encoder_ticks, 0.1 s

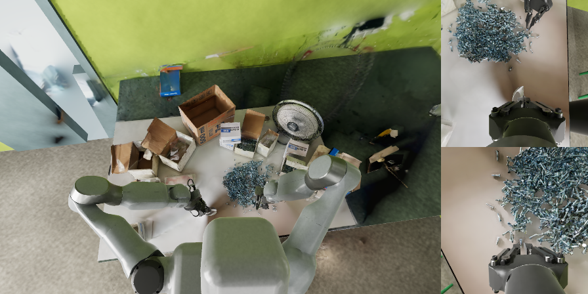R joints 60 63 -144 119 87 -19 -2, 317 -251 11, 0 0 -100, 97 -26 0, 13. L joints 138 45 -72 -123 -85 28 2, 271 45 74, -4 -49 -87, -93 -29 21, 0. Camera 42 9 1288, 45 -2 -89, -1 -100 1
2736,2769,407,3405,3039,1828,2029,13,3617,2554,1230,647,1087,2367,2069,0

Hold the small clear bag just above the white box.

2736,2769,407,3405,3039,1828,2029,15,3615,2554,1234,646,1088,2367,2068,0
